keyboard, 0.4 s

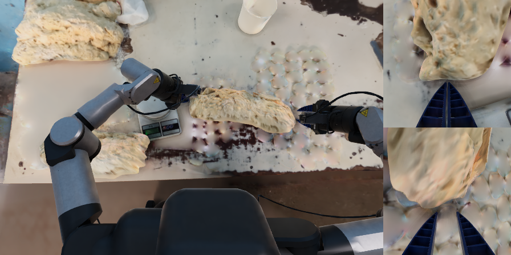R 441 873 251, -35 88 32, 2 -34 94, 32. L -16 886 322, 48 88 4, -9 9 -99, 2. Camera 906, 1 97 22, 100 -1 0

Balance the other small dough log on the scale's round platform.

R> a8 f2 w1 x1 L> d1 f4 x1
